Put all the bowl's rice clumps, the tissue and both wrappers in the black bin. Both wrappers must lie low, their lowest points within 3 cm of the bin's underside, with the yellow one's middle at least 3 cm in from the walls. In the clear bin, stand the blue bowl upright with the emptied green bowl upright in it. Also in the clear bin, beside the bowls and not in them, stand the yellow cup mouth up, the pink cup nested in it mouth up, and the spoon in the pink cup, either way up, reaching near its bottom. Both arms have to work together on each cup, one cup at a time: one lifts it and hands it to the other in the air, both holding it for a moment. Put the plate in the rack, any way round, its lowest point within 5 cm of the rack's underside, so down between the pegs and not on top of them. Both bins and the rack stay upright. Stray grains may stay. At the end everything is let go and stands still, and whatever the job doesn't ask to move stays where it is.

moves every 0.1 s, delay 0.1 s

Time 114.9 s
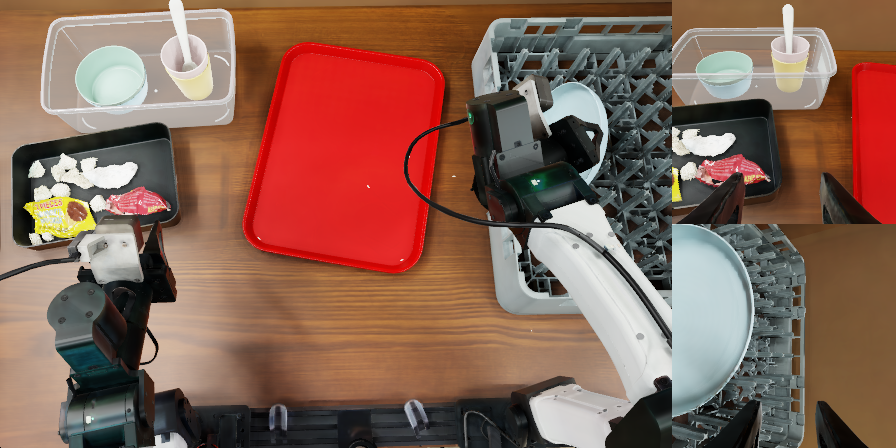C572 R587668336576537554543410501029 L443678310495534594600501505037

R489483491509503503500
R493503499503502500500
R495506503
R496506504
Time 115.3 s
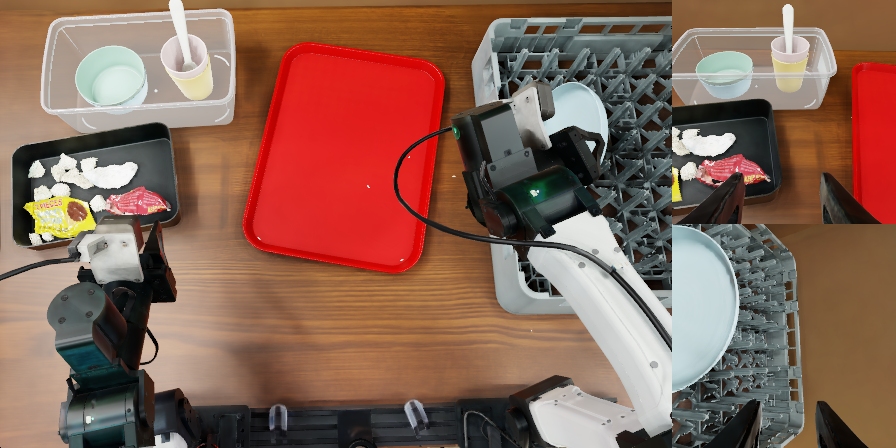C572 R584664332576535554545411495029 L443678310495534594600501505037

R496504503
R496503503
R496504503
R496504503
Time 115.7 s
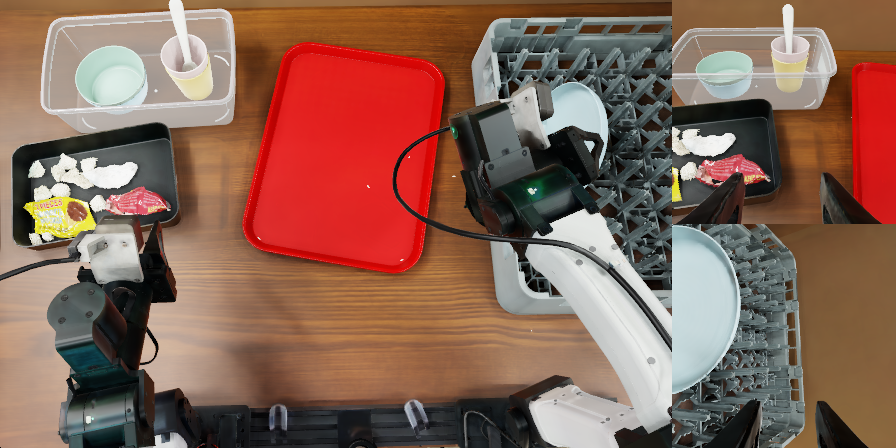C572 R584664332577535554545411495029 L443678310495534594600501505037

R496503502
R498502501
hold
hold
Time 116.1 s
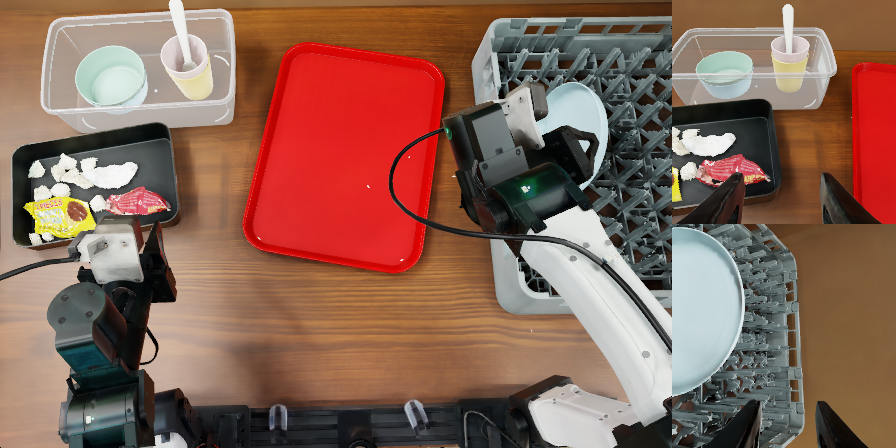C572 R583664333577535554544410495029 L443678310495534594600501505037

hold
hold
hold
hold
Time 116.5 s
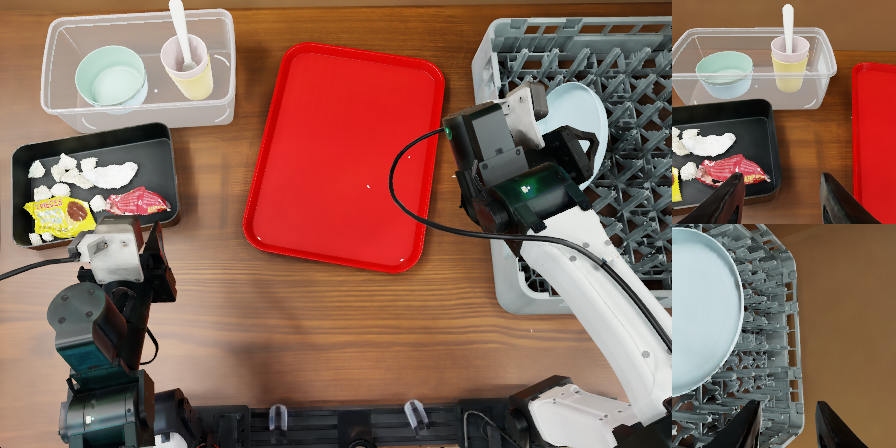C572 R583665332577535554544410495029 L443678310495534594600501505037

hold
hold
hold
hold
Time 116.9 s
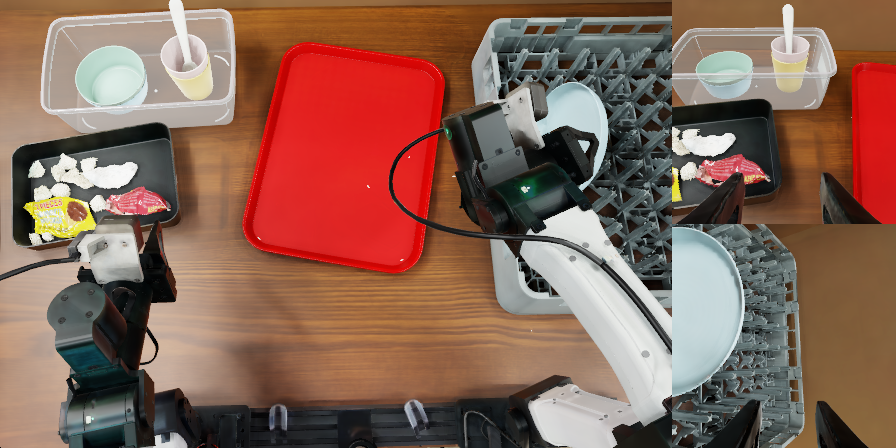C572 R583665332577535554544410495029 L443678310495534594600501505037

hold
hold
hold
hold
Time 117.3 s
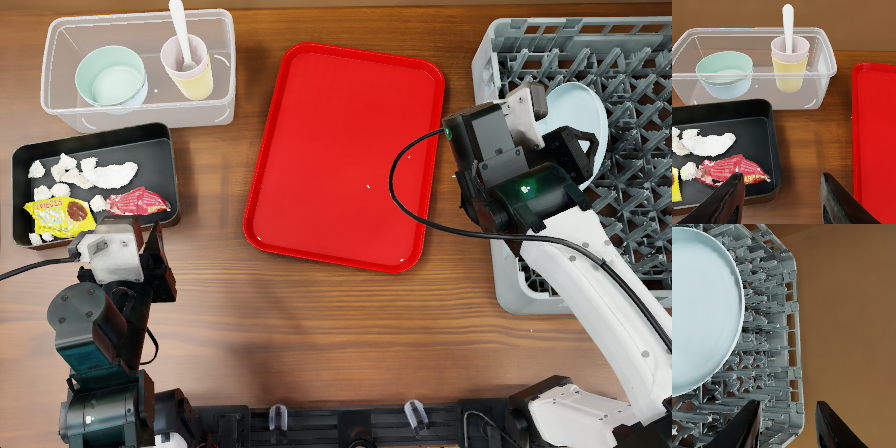C572 R583665332577535554544410495029 L443678310495534594600501505037

done
